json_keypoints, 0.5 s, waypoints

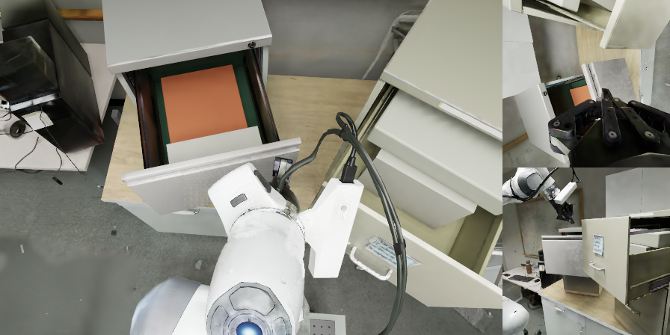R 393 -90 740, 64 -10 -76, -75 12 -65, 0. Camera 196 -58 1299, 36 3 -93, 6 -100 -1
{"arm": {"points": [317.0, -77.6, 831.2, 401.0, -90.7, 746.0, 385.9, -88.4, 733.1]}}

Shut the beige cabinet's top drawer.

{"arm": {"points": [245.5, -68.3, 779.5, 328.9, -106.0, 701.2, 315.9, -100.2, 687.1]}}
